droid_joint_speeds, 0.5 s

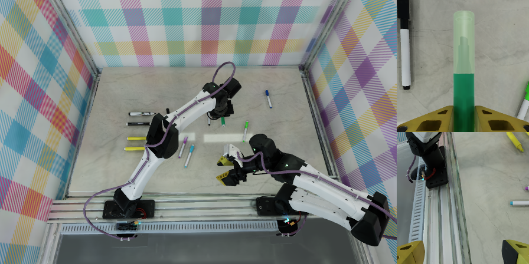R joints 49 44 30 -21 -37 -5, 94 -50 180, -2 89 -46, 96 -12 -27, 56. L joints -47 140 134 -64 -6 -49, 391 -85 95, 29 -17 -94, 4 -98 19, 14. Camera -188 32 982, 48 -1 -88, -2 -100 0

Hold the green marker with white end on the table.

[-0.02, 0.05, 0.03, 0.04, -0.03, 0.02, 0.40, 0.31, -0.52, -0.74, 0.44, 0.48, 0.59, 1.00]
